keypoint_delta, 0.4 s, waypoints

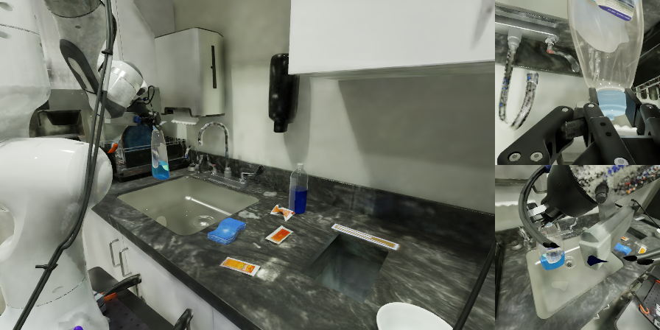R -381 117 1020, 28 67 69, -93 0 38, 31. Camera 404, 0 27 96, 100 0 0

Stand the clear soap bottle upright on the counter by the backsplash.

R645472441511501481572501468
